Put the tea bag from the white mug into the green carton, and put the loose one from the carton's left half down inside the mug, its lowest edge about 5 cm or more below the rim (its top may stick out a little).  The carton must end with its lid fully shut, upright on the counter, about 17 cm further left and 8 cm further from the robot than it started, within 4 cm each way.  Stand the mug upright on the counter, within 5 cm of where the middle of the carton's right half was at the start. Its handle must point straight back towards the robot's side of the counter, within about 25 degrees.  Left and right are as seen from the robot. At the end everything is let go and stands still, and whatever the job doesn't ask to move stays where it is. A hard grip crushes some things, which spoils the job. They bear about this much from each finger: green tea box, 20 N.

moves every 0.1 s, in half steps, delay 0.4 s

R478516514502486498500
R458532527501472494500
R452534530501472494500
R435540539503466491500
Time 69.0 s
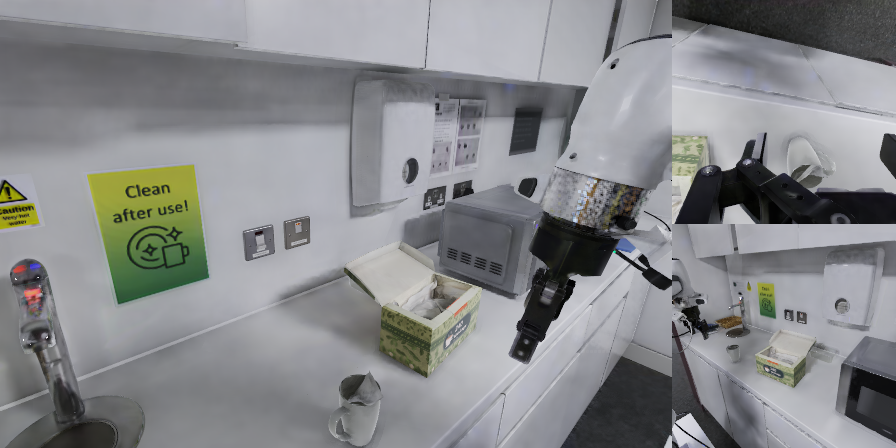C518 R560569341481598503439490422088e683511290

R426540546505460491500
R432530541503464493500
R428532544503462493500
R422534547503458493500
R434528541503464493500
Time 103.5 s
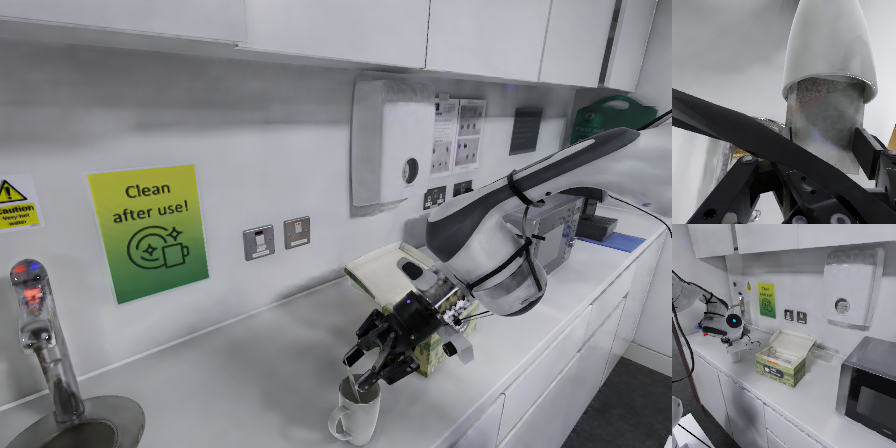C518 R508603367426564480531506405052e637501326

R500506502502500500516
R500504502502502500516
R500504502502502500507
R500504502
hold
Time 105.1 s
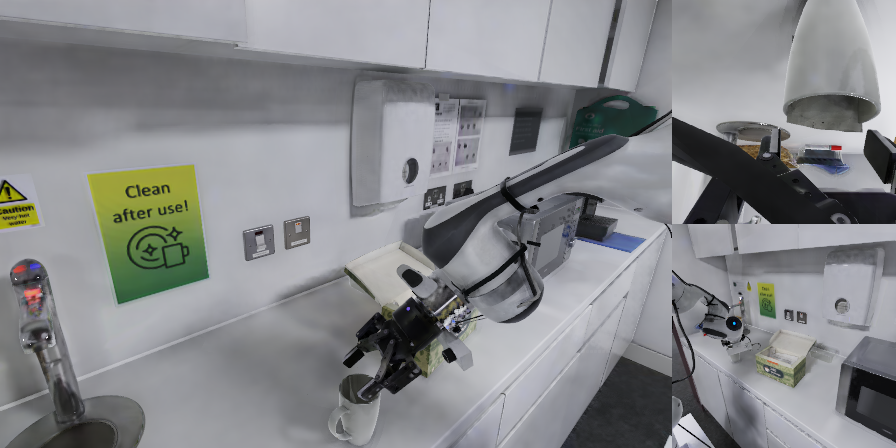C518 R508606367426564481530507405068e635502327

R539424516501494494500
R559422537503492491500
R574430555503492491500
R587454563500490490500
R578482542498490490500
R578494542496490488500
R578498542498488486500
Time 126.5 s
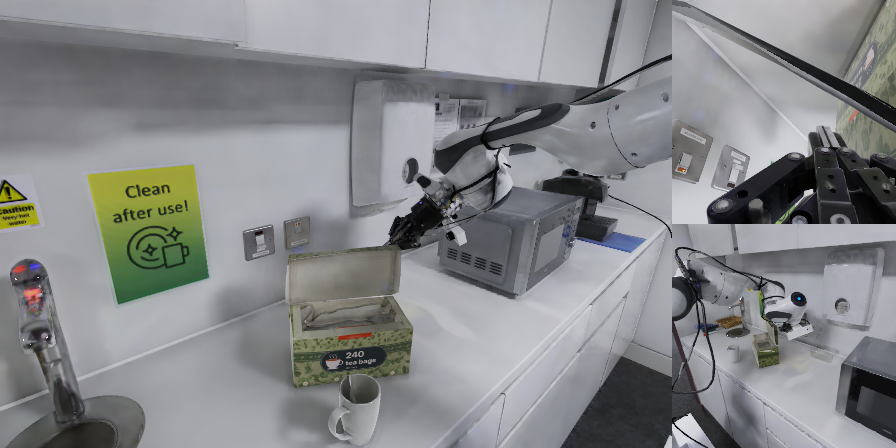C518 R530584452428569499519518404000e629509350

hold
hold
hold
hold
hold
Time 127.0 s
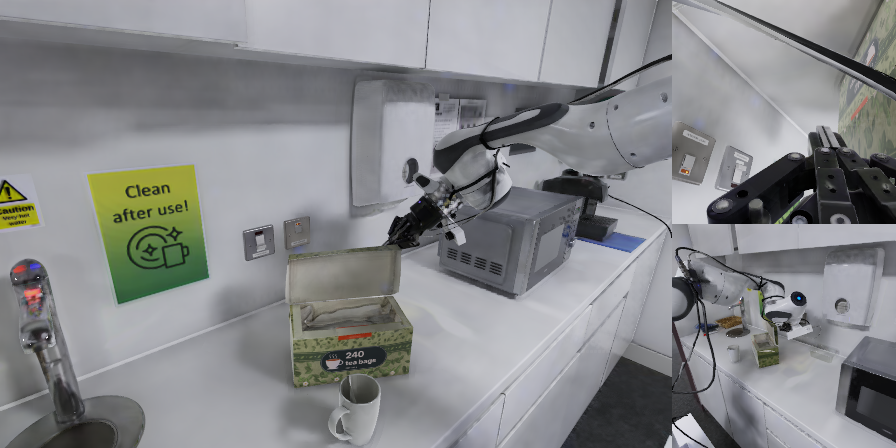C518 R530583452428569499517517403000e629509350

R507500468
R511498440
R513498427
R521498403497504496500
R529496388495508495500
R533496400495506495500
R534502393492514489500
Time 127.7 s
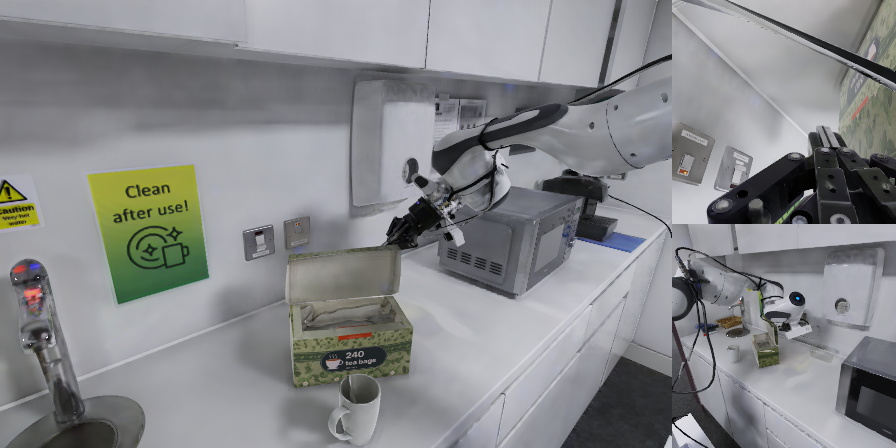C518 R528584450428569500517517403000e629509349

R533510391487522484500
R529524388484530476500
R522532385482536475500
R518542394482536475500
R518548408482534477500
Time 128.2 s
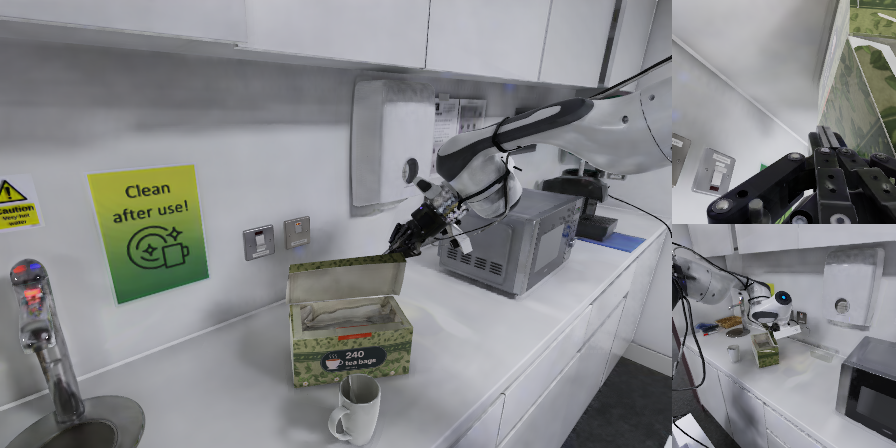C518 R529584437431572502512514402000e634504341

R521542430487526482500
R522542446490518487500
R522538458495510493500
R521534464497506494500
R519530467
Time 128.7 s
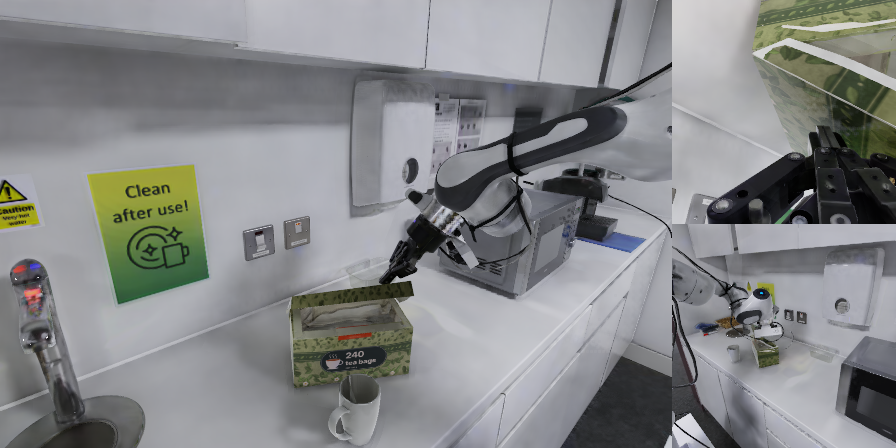C518 R527590421443582506492503400000e638502333

R518526471
R518522475
R519522479
R519522481
R517524481
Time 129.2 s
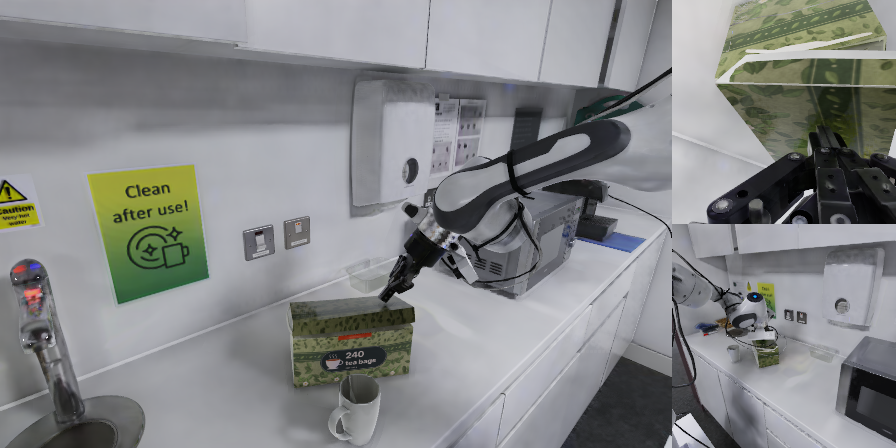C518 R527596416447584507486500401000e637502332

R518524483
R516520483
R514516486
R512512488
R512510488
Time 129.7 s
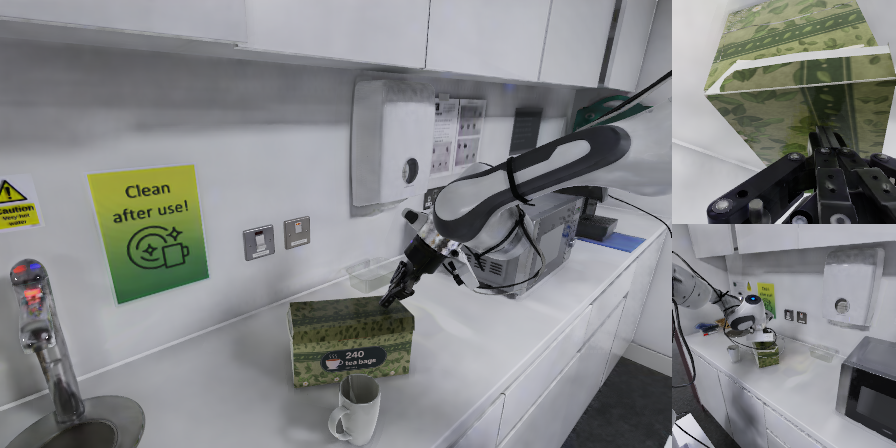C518 R527598414447585508486500401000e637502332

R512510488
R511508490
R509504491
R507500493
R507500493
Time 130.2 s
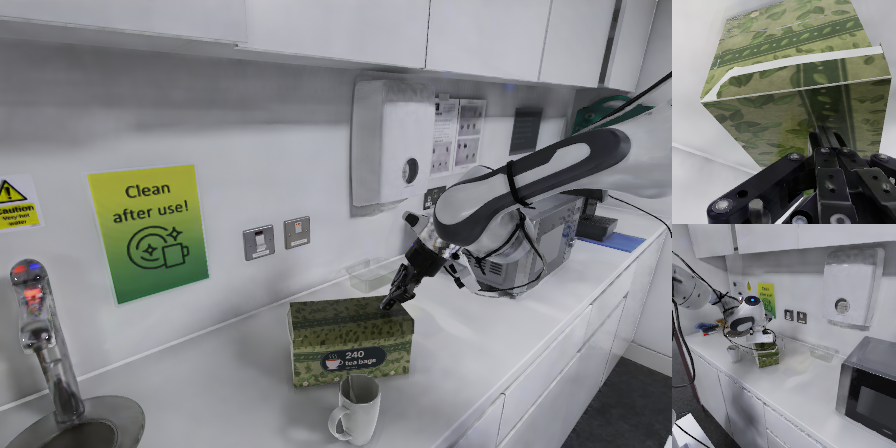C518 R528600414448585508486500401000e637502332

R507500493
R505500493
R503500495
hold
hold
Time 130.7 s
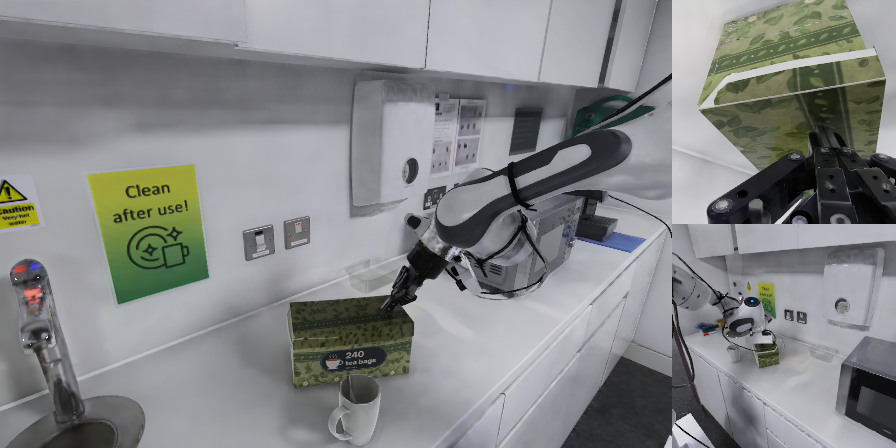C518 R528601413448585508485500401000e638502332

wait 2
R489478492495516497500
R479454485493532495500
R466448475493546493514
R455444473493554493511
R447460474495556493514
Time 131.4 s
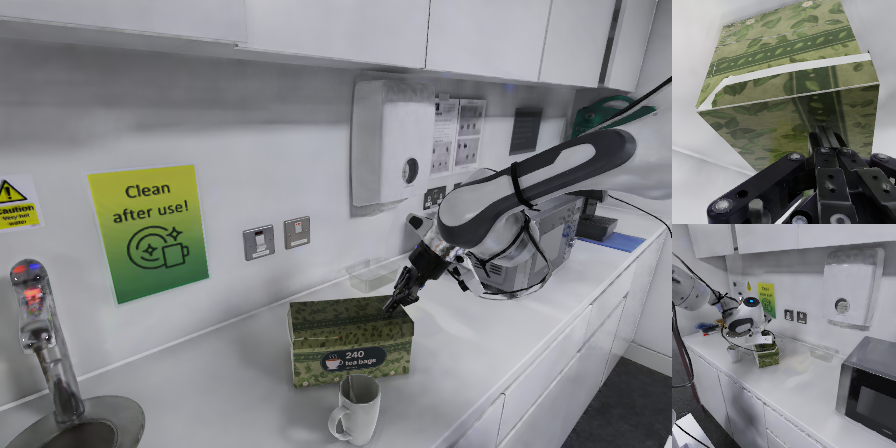C518 R529601412448585508485500401000e638501331

R444476477495558493500
R440486481495560493515
R437492486495560493511
R433496488493560493513
R433500488493560491505
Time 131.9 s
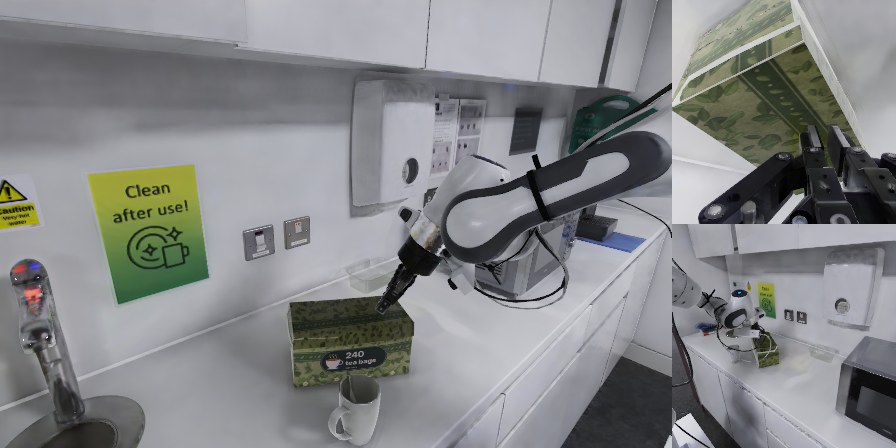C518 R524595405455588515460496408016e640501328

R432502491492560489515
R432502491492560489511
R430500491492562489514
R430500493494562489506
R431500497494558489515
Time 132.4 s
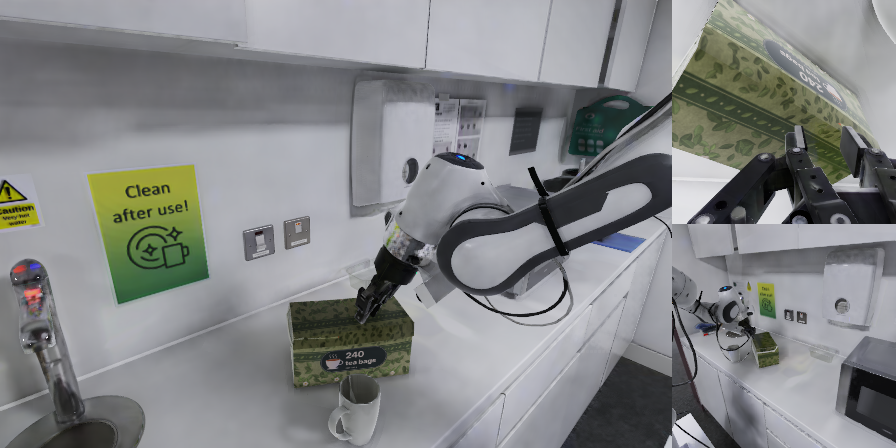C518 R515594397466591525432494427036e636502328

R435500500496552490511
R442500507498546490508
R458498517501534492500
R462498518503530493506
R469498519503528493506
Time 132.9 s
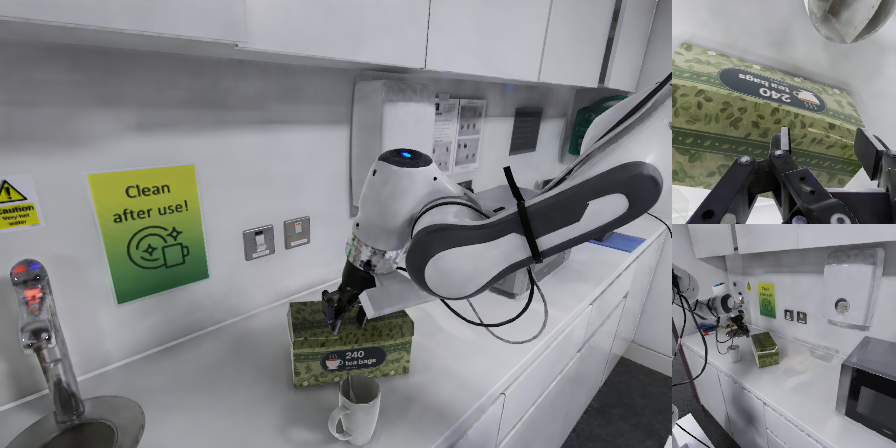C518 R506595389480594527412495453059e627504331

R470496517503526493500
R470496515503526493500
R470496515503524493500
R470498517503524495500
R475498518505522495500
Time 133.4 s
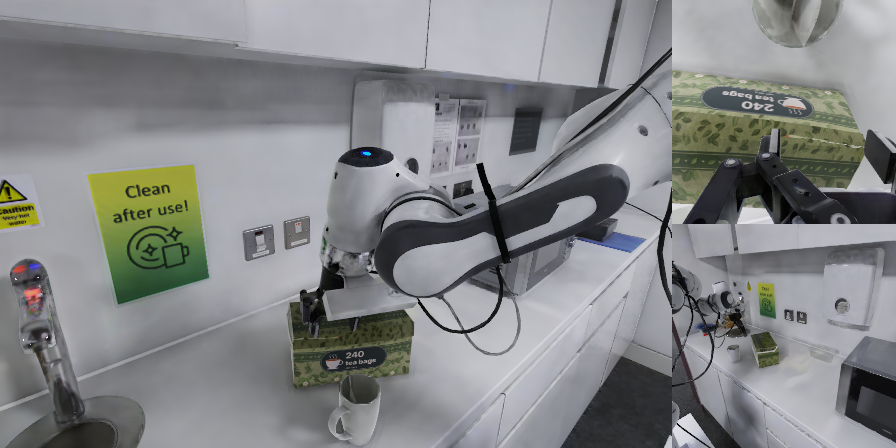C518 R501596387488596526405497469069e620508333

R479498524505516495500
R486498525507512495500
R488496526508510497500
R490496526508510497500
R492496526506510497500
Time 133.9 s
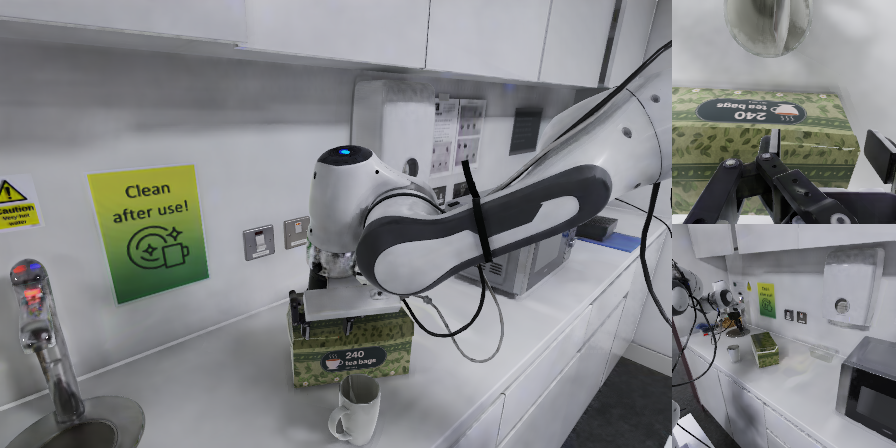C518 R497596385492596525402498478069e616510334

R491496522506508497500
R490496516504506499500
R493496509
R496498503
hold
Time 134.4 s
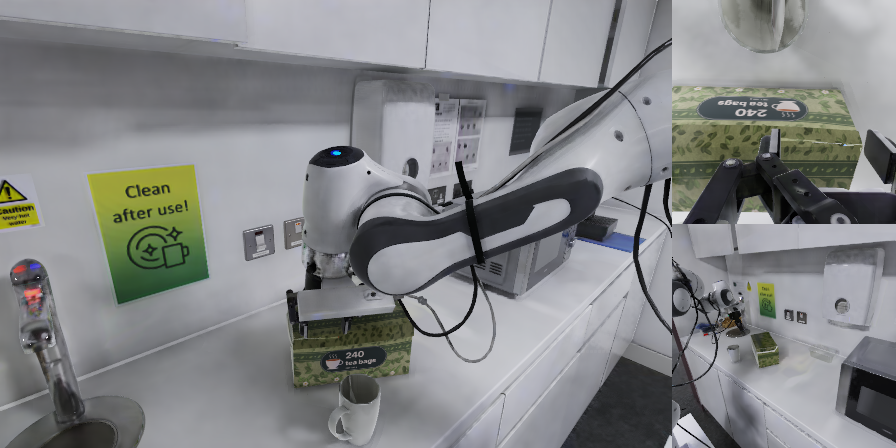C518 R497596386494596527402499481069e614511335

hold
R504498499
R504498499
R504498499
R504498499
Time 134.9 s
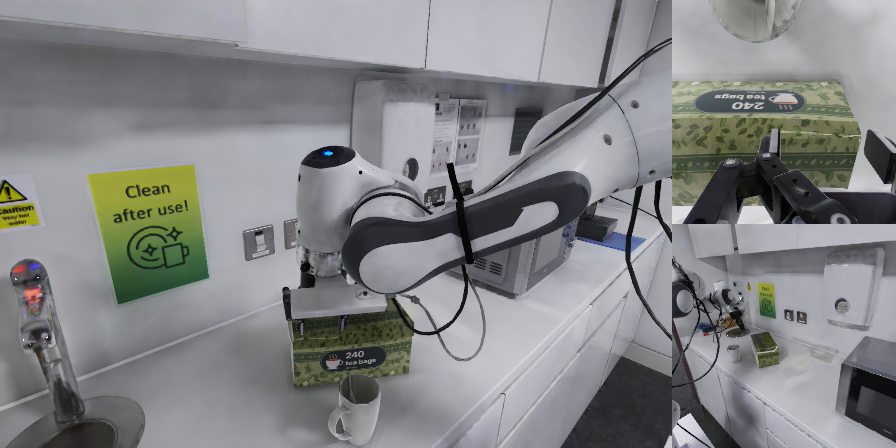C518 R495595388495596529401500484069e612512336

R504498499
R504498499
R504498499
R506528501
R506558501
R504564501
R498582502500496502500
R494594503
R492580503
R492586503
R492590503501498506500
R492574501501498506500
R490556512501498506500
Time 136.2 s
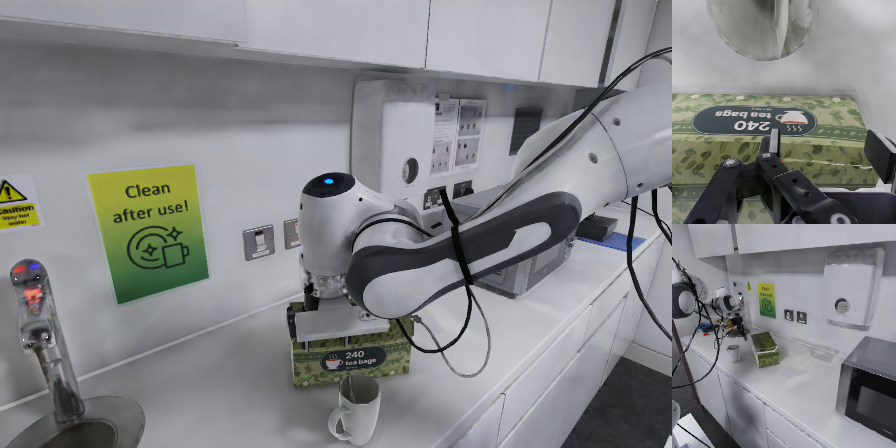C518 R497606388497596528401502483069e611513336

R486536525499500506500
R489520534499500506500
R494512539499500506500
R498508541499498506500
R502508540499496506500
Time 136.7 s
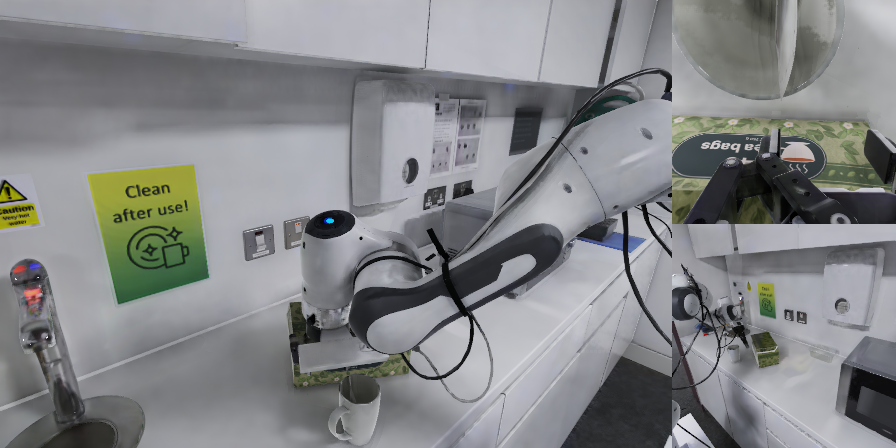C518 R498619389498596528402503482069e608516338

R504508538499494506500
R505508534499494506500
R506510527497494507500
R505510521497494505500
R507510521497494505500
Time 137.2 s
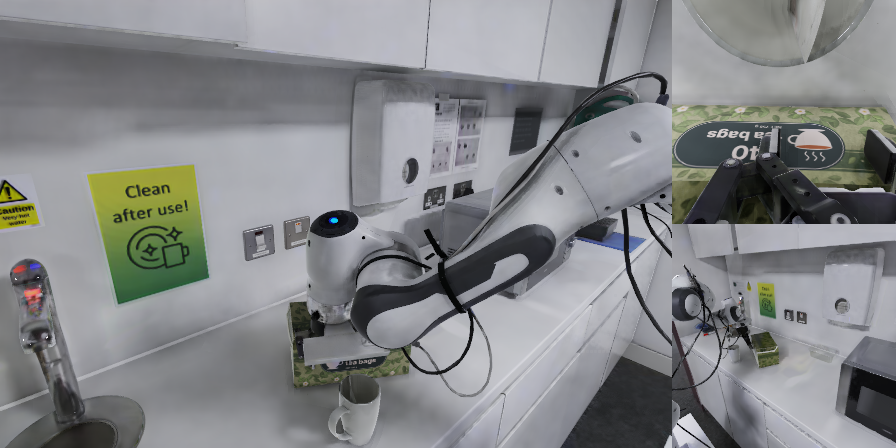C518 R500620394498596529401503485069e607516340

R509508521497496505500
R510508523497496507500
R512508524497496507500
R509508521497494507500
R508506515497494507500
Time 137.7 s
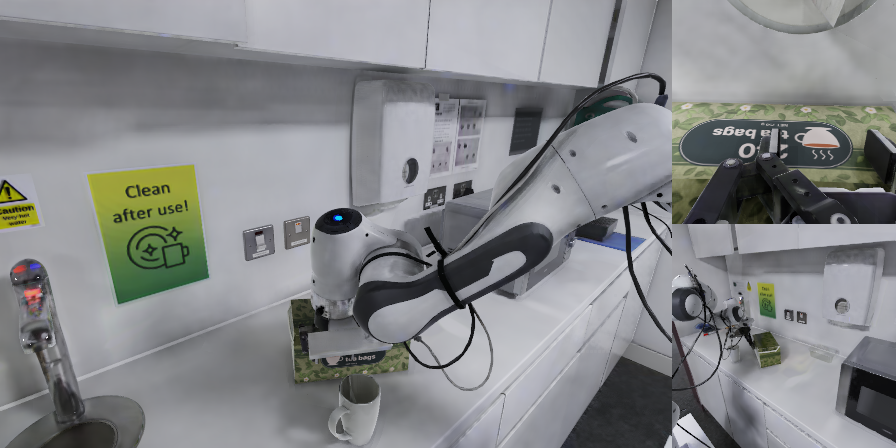C518 R501620398498596530401503484069e608516341

R506504509497494507500
R503504506497496505500
R503502506497496505500
R503502506497496505500
R503502504497496505500
